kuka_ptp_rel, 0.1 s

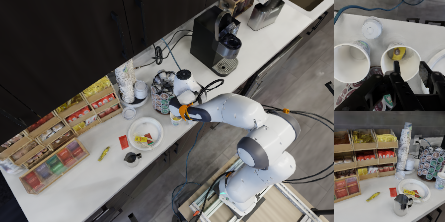R joints 4 -2 -8 -134 0 131 -13, 488 -32 198, -4 1 -100, -16 99 2, 35. Camera 100 388 1344, 34 -28 -90, -63 -77 0

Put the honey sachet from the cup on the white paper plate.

PTP_REL {A1 0.01, A2 0.50, A3 -0.02, A4 -0.01, A5 0.08, A6 0.50, A7 -0.06}
GRIP(34.2)
